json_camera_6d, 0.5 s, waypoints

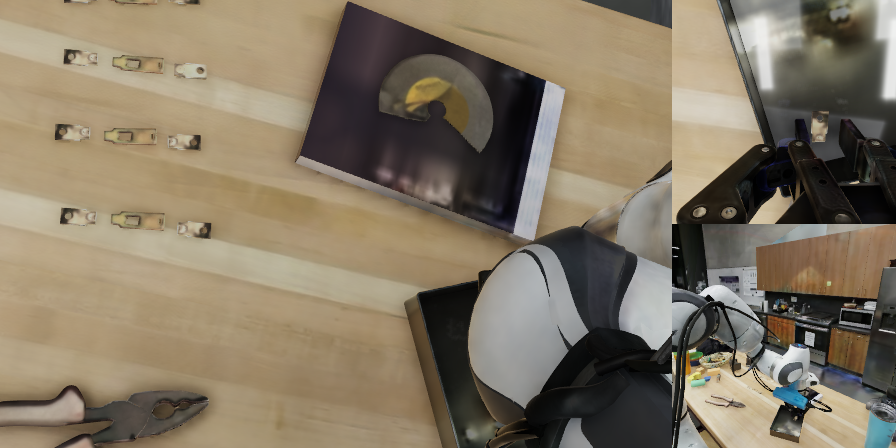R 143 74 749, -28 27 92, -96 -9 -26, 29. Camera 695, 26 -28 -92
{"arm": {"position": [0.143, 0.074, 0.749], "rotation": [-0.014, 0.958, -0.287, -0.961, -0.092, -0.261], "gripper": 0.029}}

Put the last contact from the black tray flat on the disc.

{"arm": {"position": [0.137, 0.079, 0.768], "rotation": [-0.014, 0.957, -0.288, -0.961, -0.093, -0.261], "gripper": 0.030}}
